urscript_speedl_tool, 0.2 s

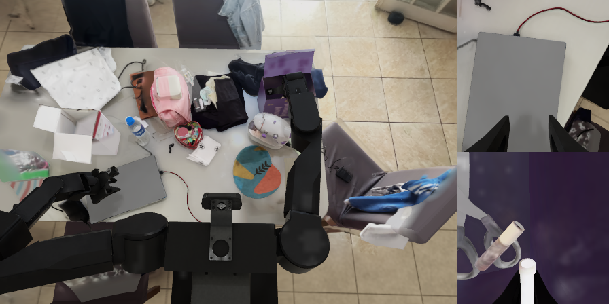R 283 1094 667, 13 93 33, -14 -31 94, 11. L -410 962 199, 38 90 20, 48 -1 -88, 34. Camera 1172, 0 95 32, 100 0 0

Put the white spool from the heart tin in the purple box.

speedl(in_tool([0.004, -0.004, 0.027, -0.01, 0.01, 0.00]), a=5) # right
rq_move(235) # right
speedl(in_tool([0.000, 0.000, 0.000, 0.00, 0.00, 0.00]), a=5) # left
rq_move(168) # left
